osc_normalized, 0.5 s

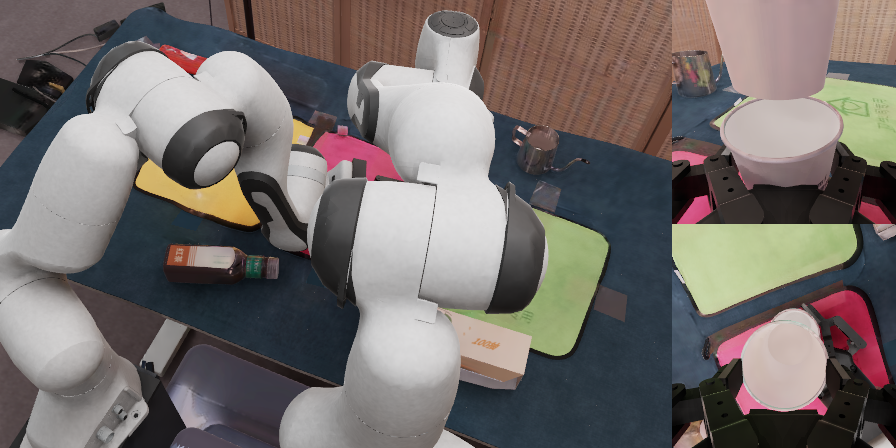R 536 -136 199, 1 1 -100, -92 38 -1, 66. L 529 -140 51, 34 -91 -26, -94 -35 0, 66. Camera -244 -294 1226, 50 21 -84, 39 -92 0

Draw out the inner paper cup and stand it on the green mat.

[0.000, 0.000, 0.000, 0.000, 0.000, 0.000, -0.55, 0.002, -0.002, 0.000, 0.000, 0.000, 0.000, -0.55]
